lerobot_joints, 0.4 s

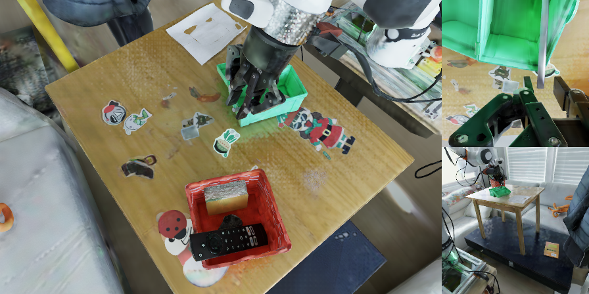R joints 33 8 -32 -112 -1 139 11, 671 12 82, 34 -6 -94, 14 99 -2, 30. Camera 893 242 548, -28 -35 -89, -78 62 0
{"j1.pos": 32.8, "j2.pos": 8.0, "j3.pos": -31.8, "j4.pos": -111.8, "j5.pos": -1.4, "j6.pos": 139.3, "j7.pos": 11.5, "grip.pos": 34}

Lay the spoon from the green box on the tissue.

{"j1.pos": 32.0, "j2.pos": 8.7, "j3.pos": -31.6, "j4.pos": -111.4, "j5.pos": 1.1, "j6.pos": 139.5, "j7.pos": 8.7, "grip.pos": 0}
